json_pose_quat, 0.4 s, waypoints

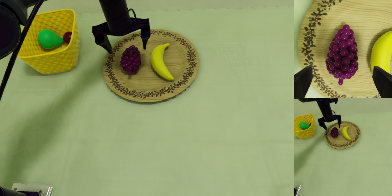R 418 -204 91, 10 -1 -99, 10 -100 2, 92. Camera -31 -333 511, 54 12 -83, 5 -99 -11
{"arm": {"position": [0.418, -0.204, 0.091], "rotation": [0.006, 0.997, 0.049, 0.052], "gripper": 0.092}}

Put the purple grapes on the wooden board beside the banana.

{"arm": {"position": [0.389, -0.192, 0.154], "rotation": [0.015, 0.996, 0.045, 0.074], "gripper": 0.102}}
